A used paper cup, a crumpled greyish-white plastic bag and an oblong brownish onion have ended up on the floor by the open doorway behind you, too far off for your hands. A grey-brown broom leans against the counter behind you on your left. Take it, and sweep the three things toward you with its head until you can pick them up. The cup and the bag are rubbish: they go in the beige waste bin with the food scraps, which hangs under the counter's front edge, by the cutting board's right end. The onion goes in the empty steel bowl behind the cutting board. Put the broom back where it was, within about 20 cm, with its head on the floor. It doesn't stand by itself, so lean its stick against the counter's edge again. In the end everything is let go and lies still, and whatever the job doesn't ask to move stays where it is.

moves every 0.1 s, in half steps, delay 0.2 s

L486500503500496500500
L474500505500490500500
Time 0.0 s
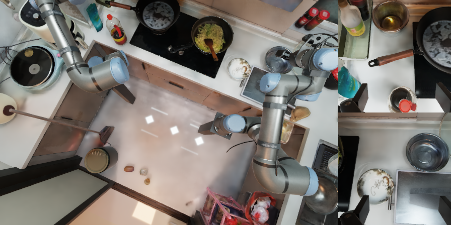C581 R654698352520586547592500460088 L403700465520587546592501460087

L441500507502478499500
L416500509504470499500
L377500507504456501500
L359500505504448501500
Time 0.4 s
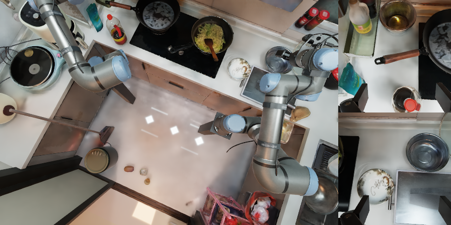C581 R654698352520586547592500460088 L394700466514586548596501471087

L340500492504442501500
L339500484506442500500
L340500469507440502500
L343500460507440502500
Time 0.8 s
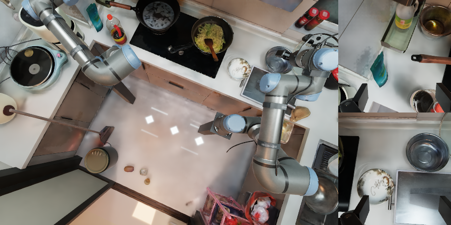C581 R654698352520586547592500460088 L367700466497585553600501505087

L347500443505440502500
L350500433505440502500
L358500420505440502500
L361500412505438502500
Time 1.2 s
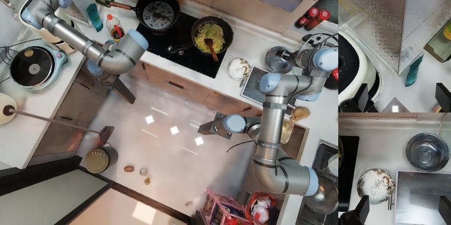C581 R654698352520586547592500460088 L335700455473582550589501546087

L372498400505438502500
L379500391504438505500
L392500378504440505500
L398500371504440505500
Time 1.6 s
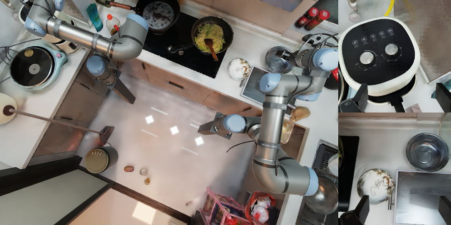C581 R654698352520586547592500460088 L314700439456581540568501574087

L411498362504440505500
L419500359504438505500
L430510355500438506500
L433518356498438507500
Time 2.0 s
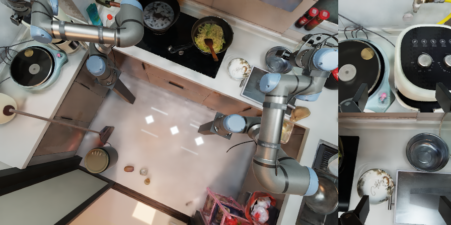C581 R654698352520586547592500460088 L295700411440578518530500595087

L437536361495442508500
L436550366495442510500
L436570372491444510500
L437578374489444510500
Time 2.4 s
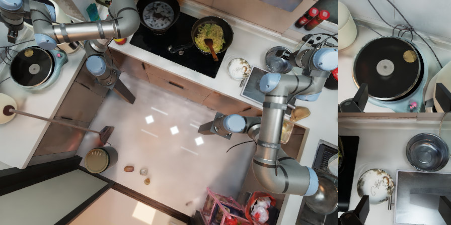C581 R654698352520586547592500460088 L283707386434574492493504600087

L444584376486448509500
L451584373486448509500
L462584367486448507500
L467582363485448505500
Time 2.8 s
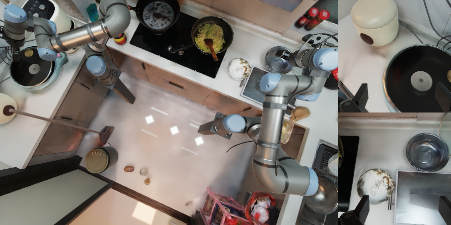C581 R654698352520586547592500460088 L274720366436569467463510592087

L476580360485450505500
L483580359485450505500
L494578362484452504500
L501576363484452504500
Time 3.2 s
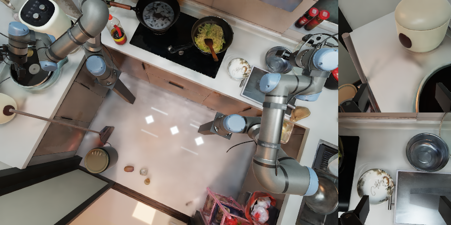C581 R654698352520586547592500460088 L269735340448562441435516574087

L507564380488460502500
L508556399490466502500
L508536433494478500500
L504524454494484500500
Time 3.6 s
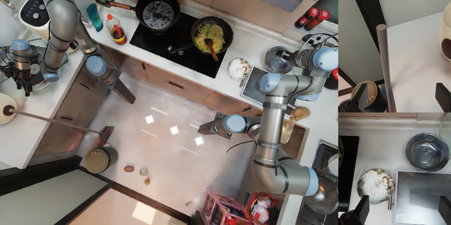C581 R654698352520586547592500460088 L270748318465556425418520553087

L503508480498494501500
L498504490
L499498498
hold
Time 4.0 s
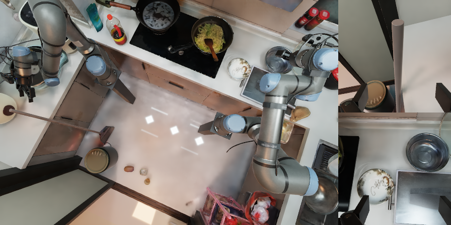C581 R654698352520586547592500460088 L271751312470554422414521547087

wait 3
L498506494
L498516488
L494540472500500500465
L494556460500500500465
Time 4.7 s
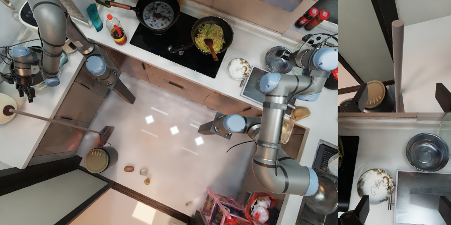C581 R654698352520586547592500460088 L270752311470554422414521547086

L491576446500498500466
L491584440500498500482
L490588438
L488580438
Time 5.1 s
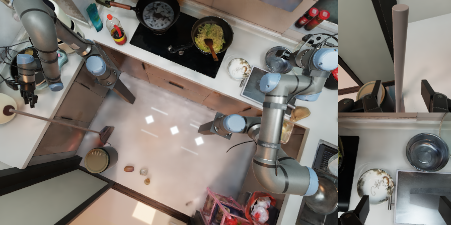C581 R654698352520586547592500460088 L269763302470554421414521547052

L488566445
L488556449
L487538460
L488528466
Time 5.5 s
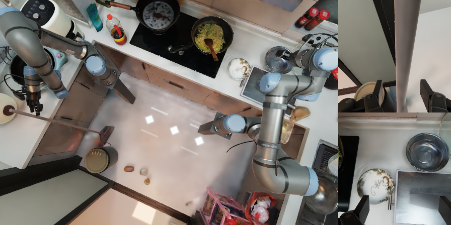C581 R654698352520586547592500460088 L267776292470554421414521546052

L490516478
L495512485
L498506494
L499504496
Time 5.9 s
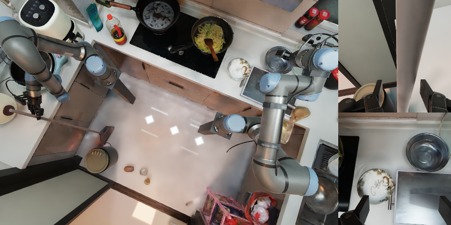C581 R654698352520586547592500460088 L265780287470554421414521547052

hold
hold
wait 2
L500500500498500501460
L500500500498500501460
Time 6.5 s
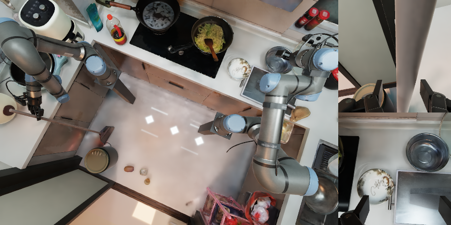C581 R654698352520586547592500460088 L265780287470554421414521546052

L500500500500500500460
L501502502500500500464
L501500502500500500478
L500498500498500501478
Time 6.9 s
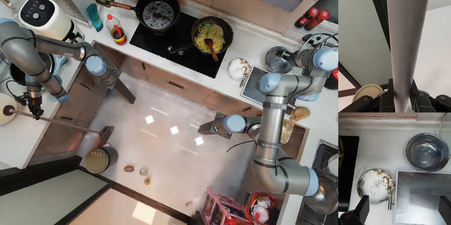C581 R654698352520586547592500460088 L265780287470554421414521546021

L500500500500500500478
hold
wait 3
L504498501500500500531
L509496501500500500531
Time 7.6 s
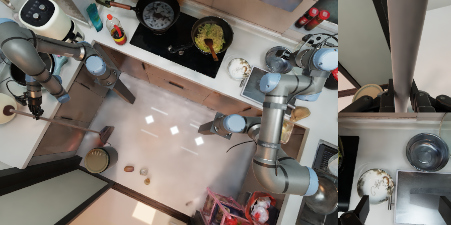C581 R654698352520586547592500460088 L265780287470554421414521546021

L523490500501500502478
L533484498501498502470
L552476496501498502460
L563472496501498502465
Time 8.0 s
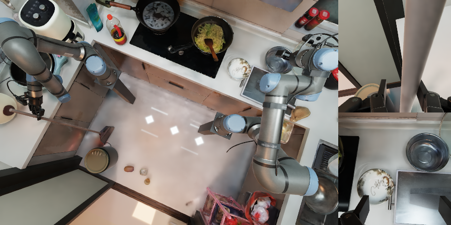C581 R654698352520586547592500460088 L268779287470554421414520546034

L583466489501494502479
L594462485501492504479
L611460470501486504479
L617462464502484506490
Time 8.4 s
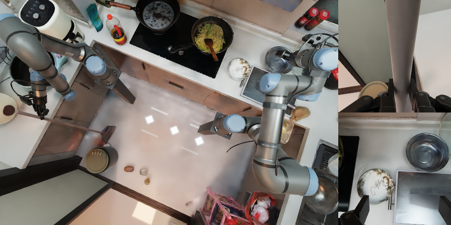C581 R654698352520586547592500460088 L282773285472554420412519543021

L627464451502478506490
L632468448502476506490
L639470438503472508490
L642472435501472508490
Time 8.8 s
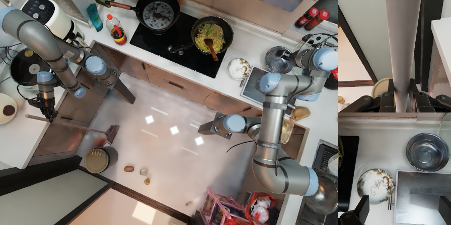C581 R654698352520586547592500460088 L305767277480554418406515532021

L649472429501472508490
L648472427500472506490
L648470421501472508490
L648468416501472508490
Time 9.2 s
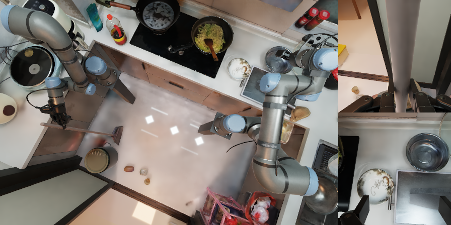C581 R654698352520586547592500460088 L331762265493554416402510515021

L649464407499474509490
L650462403499474509490
L651464400499476509490
L653464401499474509490
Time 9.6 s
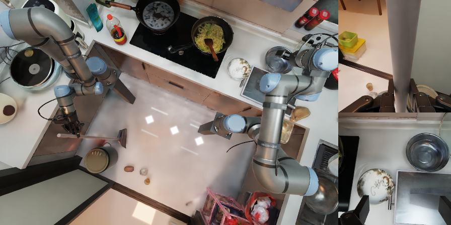C581 R654698352520586547592500460088 L358756249504554416400504498021

L657466406499474509490
L659466410498474511490
L652470410498474511490
L643472407497474510490
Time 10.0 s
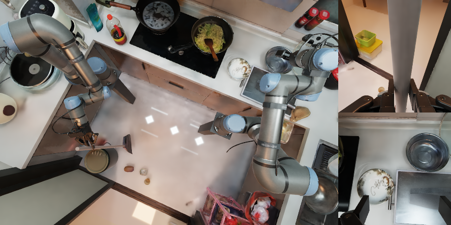C581 R654698352520586547592500460088 L387750231514555417402498481021

L626478401499476509490
L615484396499478509490
L592490385497482510490
L579496379496484508490
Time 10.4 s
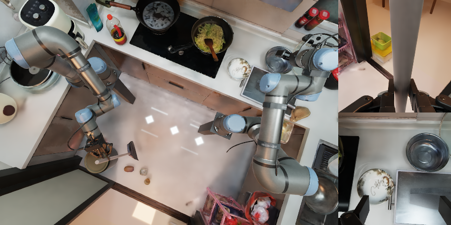C581 R654698352520586547592500460088 L411746213523555420406491467020

L558500368496486506490
L547504361496486508490
L537508357496486508490
L538510358496488508490
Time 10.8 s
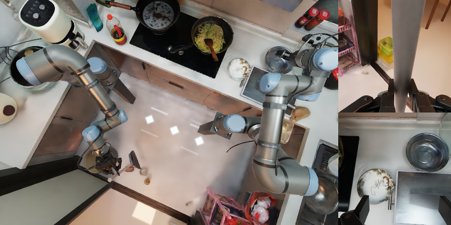C581 R654698352520586547592500460088 L424745187530554421411485457020

L534512360498488505490
L532510361496488506490
L526510373496488506490
L525510387496490506490
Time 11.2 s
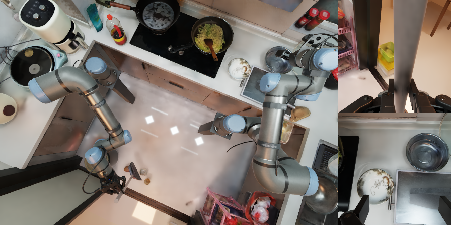C581 R654698352520586547592500460088 L430747164533554422415482451020

L519510412498492505490
L516510426499494504490
L510506452
L507504466499498503490
